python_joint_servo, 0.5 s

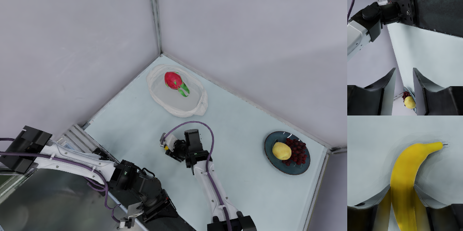R joints 47 120 78 -21 -37 -49, 254 82 22, -18 67 -72, 97 26 0, 33. L joints -71 75 33 5 34 112, 58 -63 131, -30 -81 -50, 17 47 -87, 28. Camera 149 1 751, 33 25 -91, 60 -80 0
right.servo_j([0.812, 2.094, 1.360, -0.360, -0.641, -0.847])
right.gripper.move(0.033)
left.servo_j([-1.242, 1.315, 0.573, 0.089, 0.588, 1.961])
left.gripper.move(0.028)

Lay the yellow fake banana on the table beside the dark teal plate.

right.servo_j([0.792, 2.041, 1.402, -0.462, -0.641, -0.859])
right.gripper.move(0.000)
